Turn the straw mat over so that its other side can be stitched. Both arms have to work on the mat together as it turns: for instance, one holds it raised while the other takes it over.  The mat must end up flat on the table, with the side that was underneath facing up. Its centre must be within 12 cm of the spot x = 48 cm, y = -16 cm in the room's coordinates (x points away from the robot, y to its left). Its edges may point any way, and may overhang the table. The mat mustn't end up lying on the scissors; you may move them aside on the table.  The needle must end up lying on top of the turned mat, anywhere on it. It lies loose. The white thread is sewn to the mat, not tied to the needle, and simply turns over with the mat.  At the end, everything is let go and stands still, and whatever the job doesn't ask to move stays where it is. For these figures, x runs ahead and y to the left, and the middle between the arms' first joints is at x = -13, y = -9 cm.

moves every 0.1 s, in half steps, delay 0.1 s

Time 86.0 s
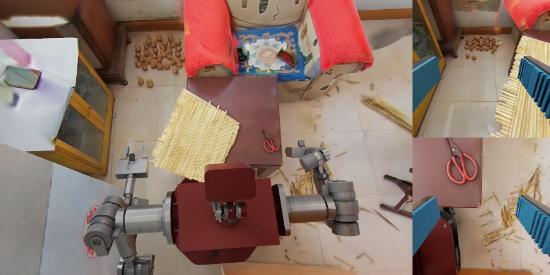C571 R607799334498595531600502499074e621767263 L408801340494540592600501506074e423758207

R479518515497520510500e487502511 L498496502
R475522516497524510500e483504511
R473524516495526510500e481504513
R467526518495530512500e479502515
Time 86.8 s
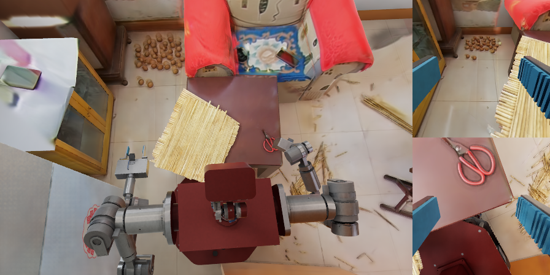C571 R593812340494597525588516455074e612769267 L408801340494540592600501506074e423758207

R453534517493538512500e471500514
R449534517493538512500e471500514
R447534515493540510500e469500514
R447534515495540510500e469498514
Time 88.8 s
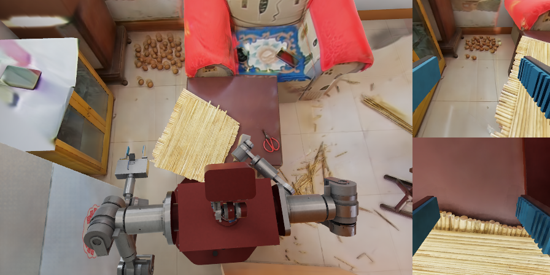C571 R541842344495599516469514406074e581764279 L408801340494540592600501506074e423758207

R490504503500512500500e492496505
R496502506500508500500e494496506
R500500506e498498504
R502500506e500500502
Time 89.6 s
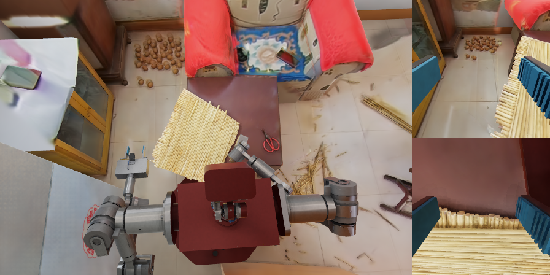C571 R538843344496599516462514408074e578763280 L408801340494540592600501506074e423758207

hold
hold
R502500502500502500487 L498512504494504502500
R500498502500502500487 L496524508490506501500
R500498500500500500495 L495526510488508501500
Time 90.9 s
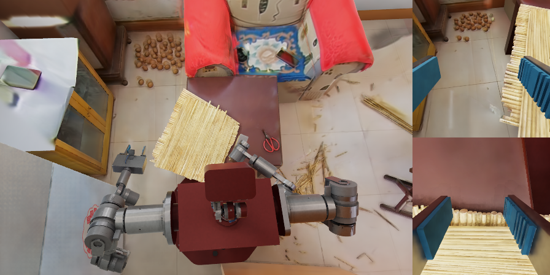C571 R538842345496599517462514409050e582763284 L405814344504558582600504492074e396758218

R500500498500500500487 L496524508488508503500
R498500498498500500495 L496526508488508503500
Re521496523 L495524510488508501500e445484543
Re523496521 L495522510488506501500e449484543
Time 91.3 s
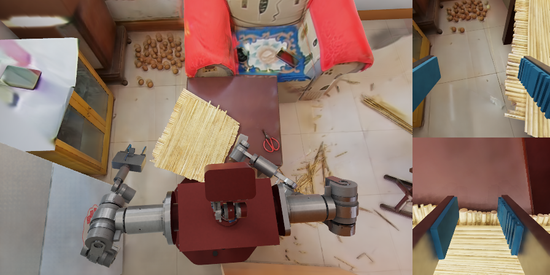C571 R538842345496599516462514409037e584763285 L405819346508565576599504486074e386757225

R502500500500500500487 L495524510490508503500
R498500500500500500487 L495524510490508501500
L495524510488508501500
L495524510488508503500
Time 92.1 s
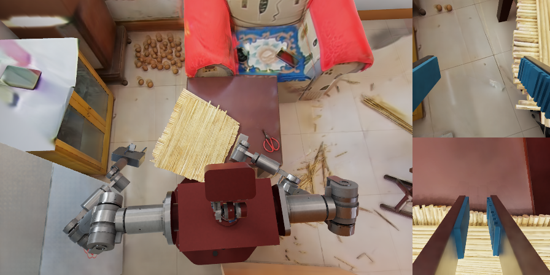C571 R538842345496599517461514409015e588762290 L402830349514578561597503474074e370750245

L495522512488508501500
L495522510490506501500
R500498500500500500487e511494517 L495522510490506501500
R498498502500500500487e513494519 L496524508488508503500
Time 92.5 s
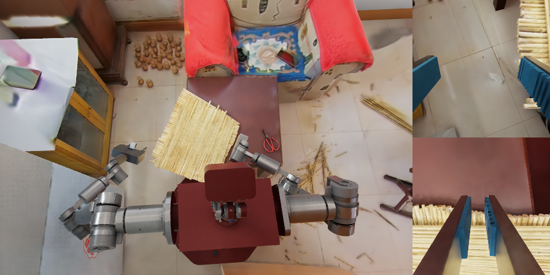C571 R538842345496599516461514409006e588762290 L402836350516583553595502469074e366746255

L495524510488508503500
L495524512488508501500
L497522512490506501500
R498506500 L500522506
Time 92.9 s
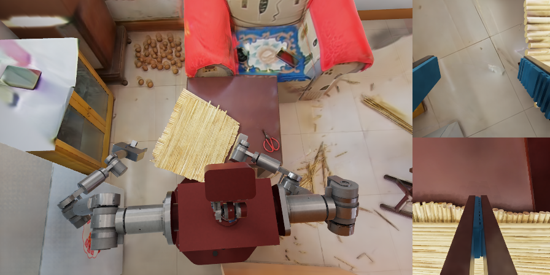C571 R537842345496598517461514409000e589761292 L400841352517588544593501463074e366743265

R496512502 L502524500
R496516502e503492514 L504526498
R496516500e503492514 L504528498
R500516502 L506528498
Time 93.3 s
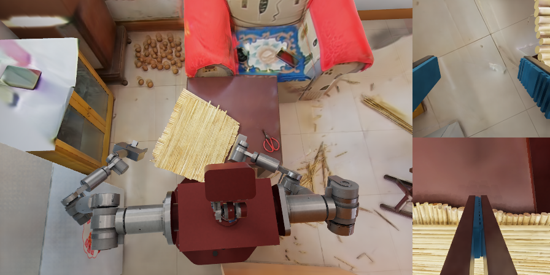C571 R537844345496599517462514409000e589760293 L400847353517589543593501463074e368745268

R498514502 L506522498
R494518502 L508520497
R490522503 L512522495
R488524505 L516522495
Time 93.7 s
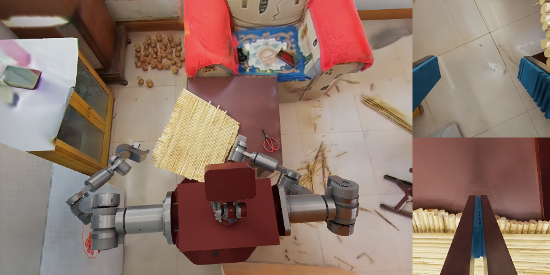C571 R536848346496599517461514409000e587760294 L402852352517589543593500462074e371748268

R490522505 L516520495
R495510510500496498500e495488520 L513510487500498498500
R499500514500492498500e502486526 L511502477500494498500
R505500518500492498500 L512500475502492500500
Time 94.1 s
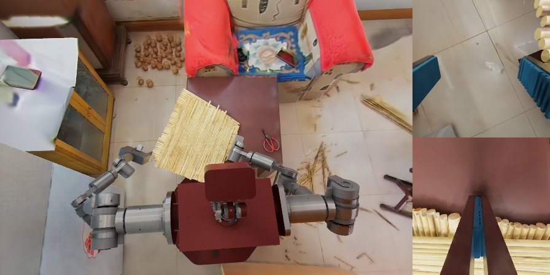C571 R534852347496599516464514408000e584758296 L405855349517589543593500463074e374751266

R505500516500494498500 L510502473502492500500
R503500516500494500500 L510502473500492500500
R503500516500492500500 L510502475500492500500
R503498514502494498500 L511502479502494500500
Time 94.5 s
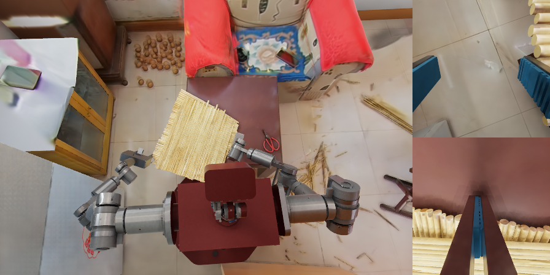C571 R536852351497599516469514406000e584756298 L406855345514588545595501470074e376755257

R505498516502494498500 L511502477502492500500
R505500518500492500500e503486520 L512500475502490498500
R505500518500492500500e503486522 L514502473502492498500
R505500518500492498500 L514502473500492500500
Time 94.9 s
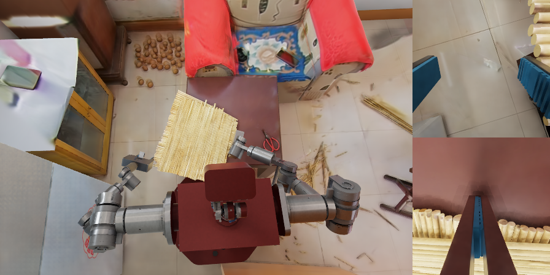C571 R537852354497599516475515404000e583754301 L408855340511587548597501476074e381759249

R505498518500492498500 L514500473500490500500
R505498518500492500500 L514500475502490498500
R505500518502492500500 L514502475502492498500
R503498518502492498500 L514502475502492500500
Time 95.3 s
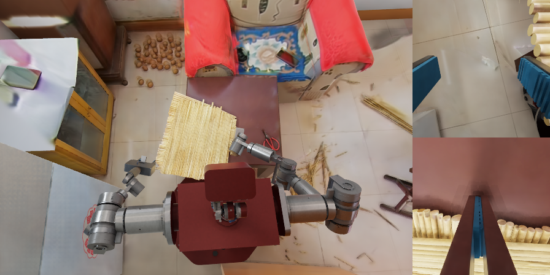C571 R538852358497599516482515403000e582752303 L411855334508587549599501483074e386761241

R503498518500492498500 L516500475502490500500
R503498518500492500500 L516500475502490500500
R503498518500492498500e491484515 L513500477502492500500
R503500518500492498500 L515502477500492498500
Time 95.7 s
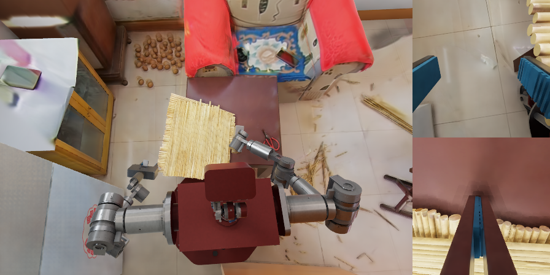C571 R539852361497599516489516402000e580750304 L414855329504586551599501490074e394763233

R505498520504492498500 L515502477500492498500
R503498520506492500500 L515500477502490500500
R503498520508492501500 L517500477502490500500
R503498520508492501500 L519500477502492500500
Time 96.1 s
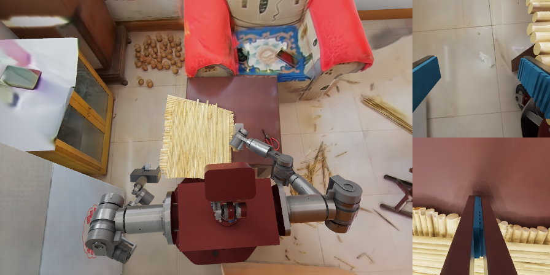C571 R539852365496598519496519402000e578748306 L418855324501585552600501497074e402764226

R505500520506492498500 L517500477502492500500
R505498520506492498500 L517500477502490500500
R503498520506492500500e509496509 L515500479502490500500
R503500520508492499500 L519500479502492500500
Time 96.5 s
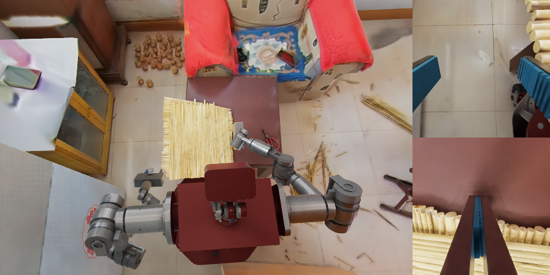C571 R540852369495597523503524403000e579748306 L421855319497585553600501504074e412764220

R503498520508494499500 L519500479502492500500
R501498518508492501500 L519500479502490500500
R501498520508492501500 L519500479502490500500
R503500520508494499500 L519500479500492500500
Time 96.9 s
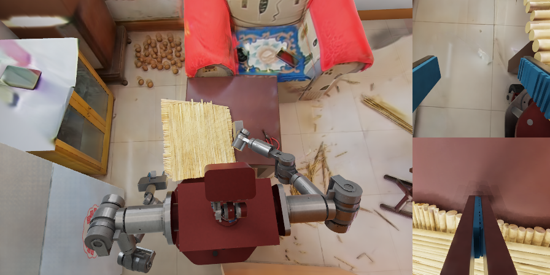C571 R540851373494595529509530405000e581748307 L426855315494583555599501511074e422763215

R507488510 L503494492502496500500
R512478503e549494525 L490486501
R518476503498500500500 L486482505
R518478501 L486486505502500500500
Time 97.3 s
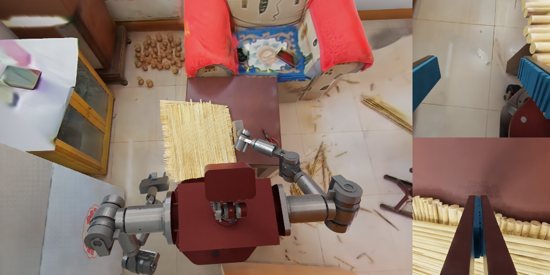C571 R540849374493595531512532406000e586748309 L426853314492583555599500514074e426762213

R512480497496500498540 L492484507
R506480492494500498540 L495478512
R505480490494502500540 L497476514
R507480490496502500534 L497478514502500500500
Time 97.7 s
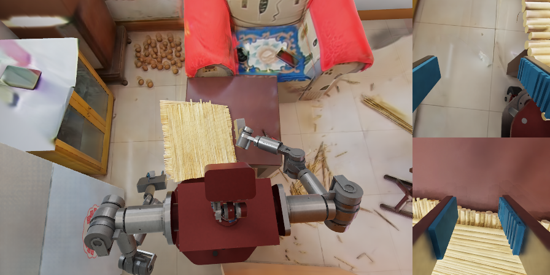C571 R542844373494596528513528405047e591747312 L424849315492583556599500514074e423762213

R507480490496502498519 L497478514
R507480490494500498500 L497476514
R507480490494500500500 L499476514
R506490494 L499488508
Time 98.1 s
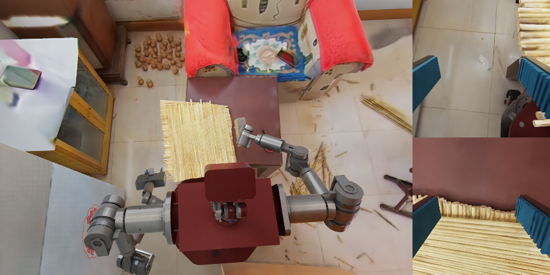C571 R542840370494597524513525404073e594746314 L424844318492582557599500514074e421762214

R504498498
hold
R504502500
hold
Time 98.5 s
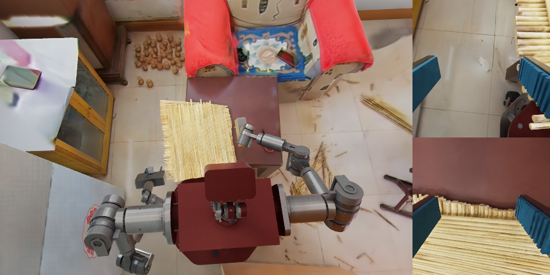C571 R543839370494597523513524404073e595745314 L424842320492582557599500514074e420762214

hold
hold
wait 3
R497506478496500498500e500504496
R495522420484498497500e507516486
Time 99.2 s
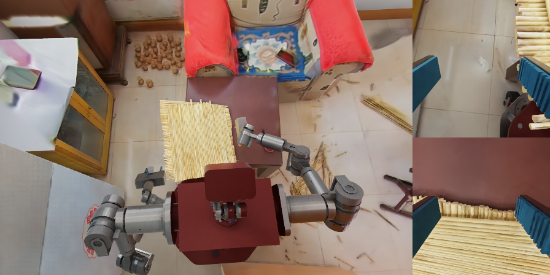C571 R543839369495597523513523404073e595746314 L424842320492582557599500514074e420762214

R495534359474494494500e518526475
R497532331470494492500e520530469
R504520346474494494500e520528471
R506510398484494497500e515520479
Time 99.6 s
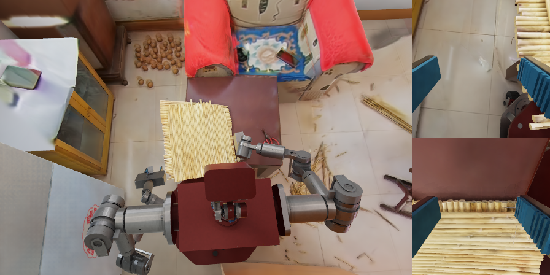C571 R542844341498600505517505402073e598750310 L424842320492582557599500514074e420762214

R503504460494498498500e504508492
R501502492
hold
hold
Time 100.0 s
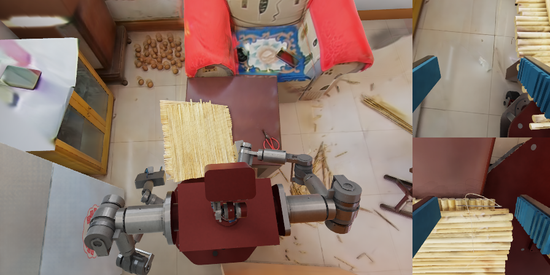C571 R543846331500600500518500402073e600752307 L424842320492582557599500514074e420762214

hold
R498502500
R498504500
R498504502
R500504502
R500506500
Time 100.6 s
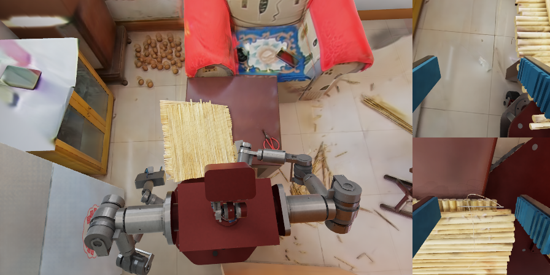C571 R543846331500600500518500402073e599752307 L424842320492582557599500514074e420762214

R498506498500498500500
R498504500
R498504500
R498504500
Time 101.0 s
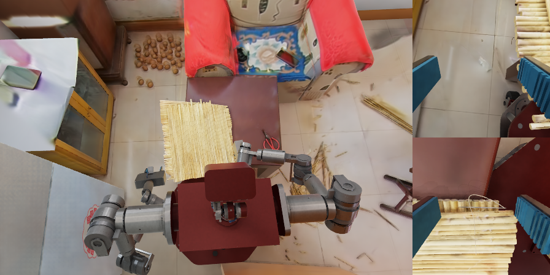C571 R542847332500600500518500402073e599752307 L424842320492582557599500514074e420762214

R498506500
R498506500
R498504500
hold
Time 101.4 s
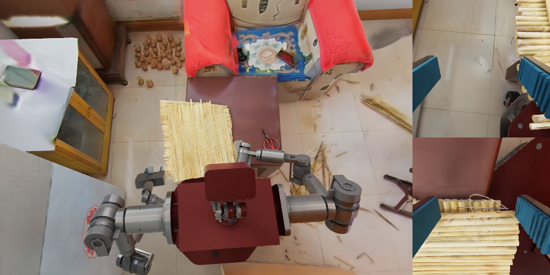C571 R542848332500600501518501402073e598752307 L424842320492582557599500514074e420762214

hold
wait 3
R500504498
R500508498
R500506498
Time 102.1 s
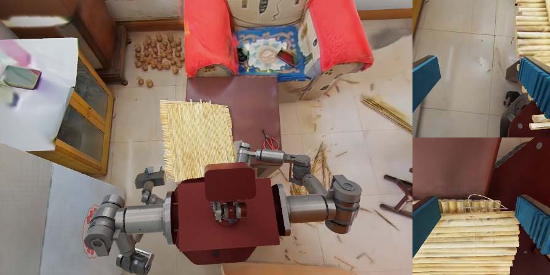C571 R542848332500600500518500402073e598752307 L424842320492582557599500514074e420762214

R500504498
R500506498
R500506498
R500504500
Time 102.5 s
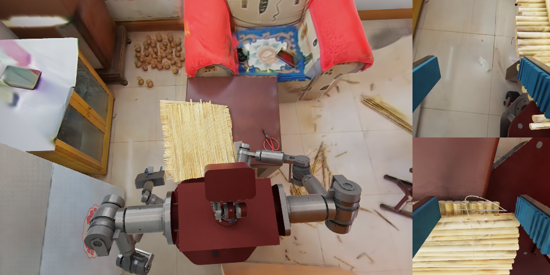C571 R542850331500600500518500402073e597753306 L424842320492582557599500514074e420762214

R500504500
R498504498500498500500
R498506498
R500506498
